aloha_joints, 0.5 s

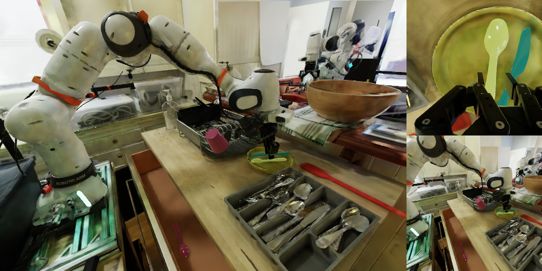R joints -2 44 -21 -90 23 141 -7, 704 -252 43, 18 -5 -98, 45 89 4, 32. Camera 184 -640 437, 42 79 -44, 87 -49 -6
[-0.036, 0.760, -0.373, -1.567, 0.399, 2.459, -0.115, 0.38]

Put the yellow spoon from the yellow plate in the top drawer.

[-0.034, 0.760, -0.372, -1.574, 0.399, 2.464, -0.113, 0.38]
